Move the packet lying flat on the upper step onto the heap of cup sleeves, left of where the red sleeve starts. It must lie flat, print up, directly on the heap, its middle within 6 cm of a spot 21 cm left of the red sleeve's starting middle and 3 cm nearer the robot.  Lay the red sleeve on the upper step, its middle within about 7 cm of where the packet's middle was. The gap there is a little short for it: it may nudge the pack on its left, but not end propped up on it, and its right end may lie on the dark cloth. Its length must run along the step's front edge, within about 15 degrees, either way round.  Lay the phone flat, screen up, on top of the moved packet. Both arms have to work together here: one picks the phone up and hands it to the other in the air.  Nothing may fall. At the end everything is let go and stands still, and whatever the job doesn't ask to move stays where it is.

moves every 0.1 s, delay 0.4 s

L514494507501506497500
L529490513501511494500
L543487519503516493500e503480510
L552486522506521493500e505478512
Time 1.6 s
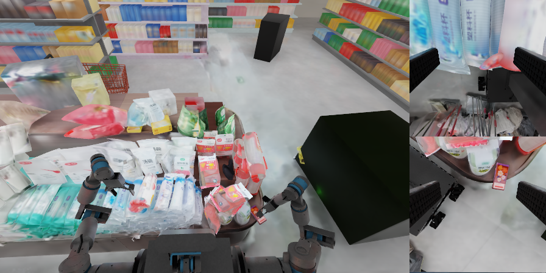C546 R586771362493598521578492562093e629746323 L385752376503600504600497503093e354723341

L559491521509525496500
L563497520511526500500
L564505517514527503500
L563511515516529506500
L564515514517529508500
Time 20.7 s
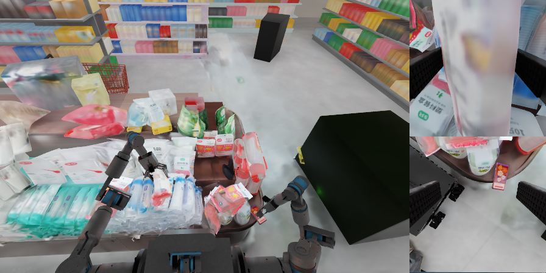C546 R586771362493598521578492562093e629746323 L441754404533594489412527461079e381710355

L556512521502475492490
L555513523502477492490
L552516527502478493490e518514493
L550518530503478493490e516510495
L546520533504479493490
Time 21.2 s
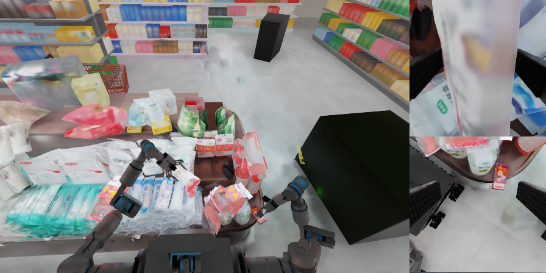C546 R586771362493598521578492562093e629746323 L472758416547588512446539426079e394722352

L544523534504480494490
L541525534503481495490e523497497
L540524534504482495490e523489500
L529525529504487497490
L520528522503492498490
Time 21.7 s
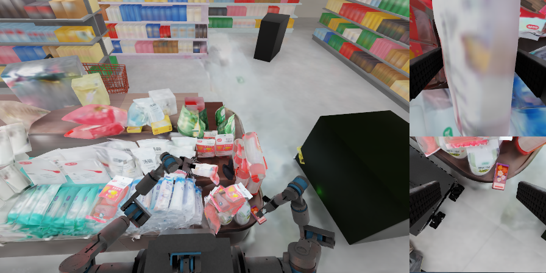C546 R586771362493598521578492562093e629746323 L497769434548580537487548413079e407729349

L512533516501496499490e511493500
L506534512e506491502
L501528509
L502523505
L502518503
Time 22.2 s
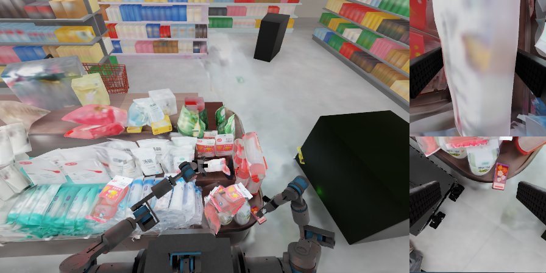C546 R586771362493598521578492562093e629746323 L512785448543575550509551415079e418727347

L500515501
L500514501
L500514500
L500508500
L500502500
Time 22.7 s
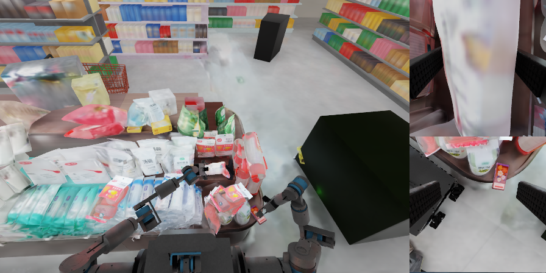C546 R586771362493598521578492562093e629746323 L511797451542575551509552415079e421725347

hold
hold
L500501500500499500517
L500500500500499500517
L500500500500500500515
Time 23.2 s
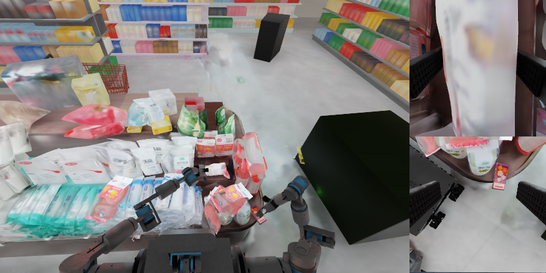C546 R586771362493598521578492562093e629746323 L512799452542575551509553415078e422725347

L500500500500500500505
hold
hold
hold
L495491494
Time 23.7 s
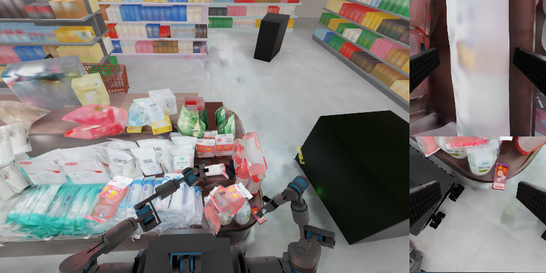C546 R586771362493598521578492562093e629746323 L512800452542575551509552415092e421725347

L490482488
L487479486
L484479485
L482473482
L480470479e476514497
L487483488e488510497
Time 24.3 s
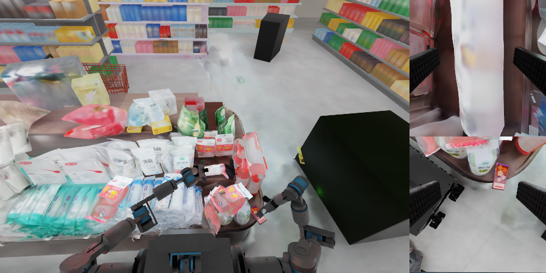C546 R586771362493598521578492562093e629746323 L510793447543575551510552415092e415729347

L497496497
hold
hold
hold
R512508506500501500500
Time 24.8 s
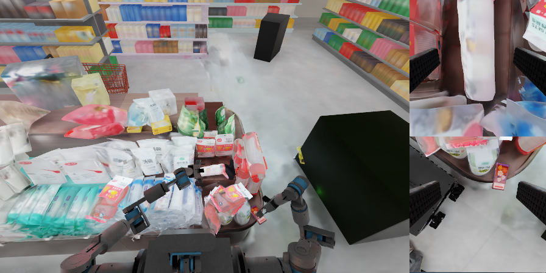C546 R586771362493598521578492562093e630746323 L504782439543575551510552415092e406734347

R523516513500503501500
R534524517499505501500
R540529520499506501500e529494461
R542535520499507501500e525495461
R543541520499506501500
R536548516499506502500
R530553512499506502500
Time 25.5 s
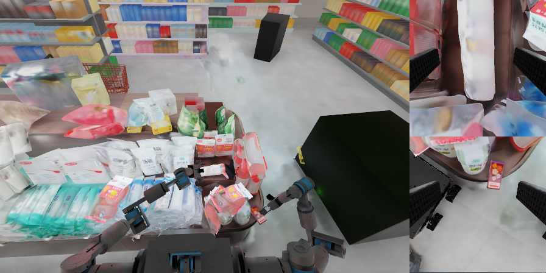C546 R598780370492598521582494557093e638746310 L503782439542575551510552415092e406734347

R522557507499506501500
R516560504499505501500
R509561502499504501500
R506562501499504501500
R501558503499503501500
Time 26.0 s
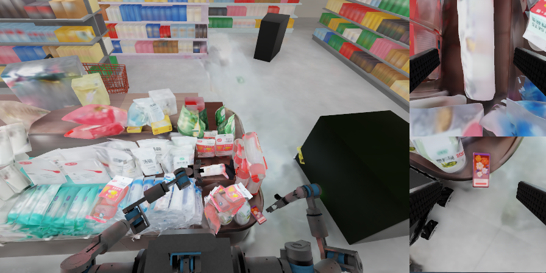C546 R615802379492598520587497549093e644747295 L503782439542575551510552415092e406734347

R498554506499503501500
R494550509
R491547511
R489545512
R488543514
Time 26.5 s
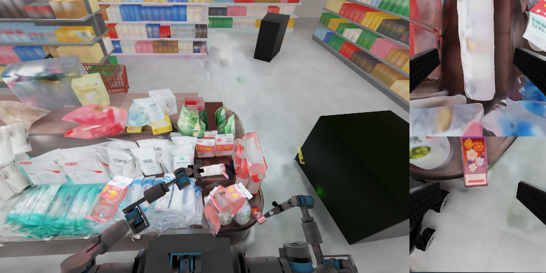C546 R619835381492598519590499543093e639754289 L503782439542575551510552415092e406734347

R492524509
R497505503
hold
hold
hold
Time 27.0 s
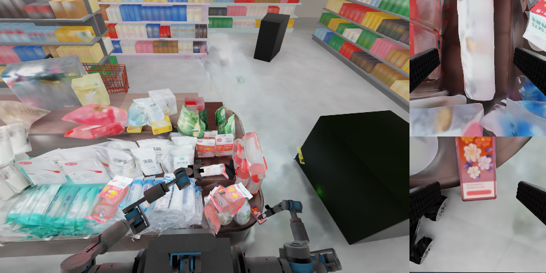C546 R614860386491598518591500542093e629761293 L503782439542575551510552415092e406734347

R499512503
R498524507
R497523506
R498518505
R499515504
R498514503
R498514503
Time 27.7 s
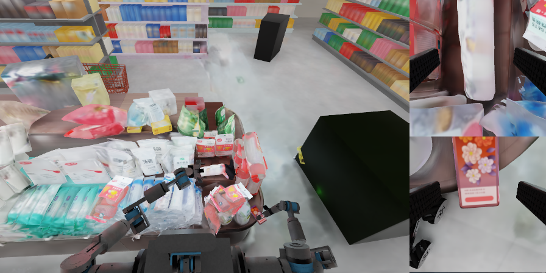C546 R614866389491598519591500542093e626763296 L503782439542575551510552415092e406734347

R498514503
R499507502500501500460
R500501501500501500460
R500500500500500500460
R500501500500500500460
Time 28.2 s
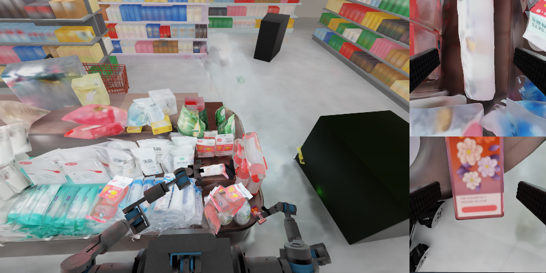C546 R613875391491598519591500542093e622764299 L503782439542575551510552415092e406734347

R500500500500500500460
R500500500500500500460
hold
hold
hold
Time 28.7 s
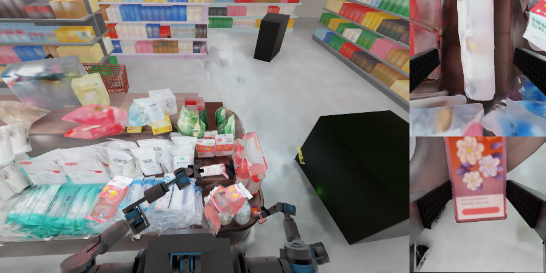C546 R613875391492598519591500541068e622764299 L503782439542575551510552415092e406734347

hold
R501490499
R504480498
R509474496
R511471496
R514467495
R517463494
R511479496
R503495499
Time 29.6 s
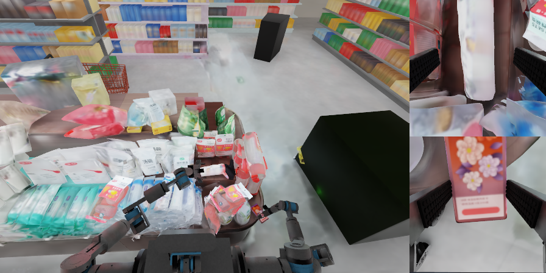C546 R616865390492598519591499542068e626762297 L503782439542575551510552415092e406734347

hold
hold
R504484500501495499490 L495493491499502499500
R507468501501491498490 L491486482499505498500
R511455501501488497490 L490485480498505498500
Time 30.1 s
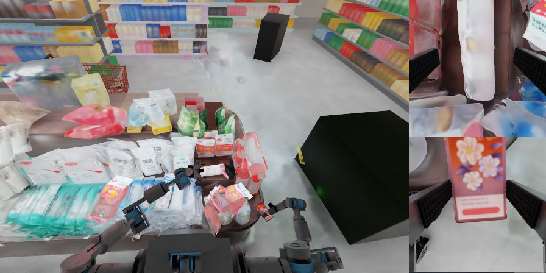C546 R621855389492598519591499541068e632759295 L503782439542575551510552415092e405734347

R512446503502485496490 L489484480498505499500
R511441503502484496490 L490484480498505499500
R508439503502483496490 L490484481498505498500e488506497
R500438501503483496490 L489484480498505498500e488507496
R492439500503483496490 L490484479498505498500
R483442499503482497490 L490485480499505499500
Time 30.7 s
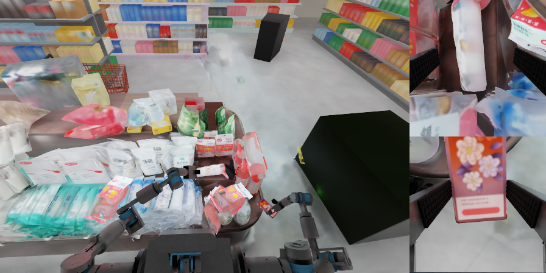C546 R625831389493598519577493563068e640752296 L499775428549575544503549413092e396736346

R476443499503483497490 L490484479498505499500
R468448497503484497490 L490484479498505498500
R462452495504484498490 L490484480498505498500
R457456496504486499490 L490484480498505499500
R453460498504487498490 L490484479498505499500
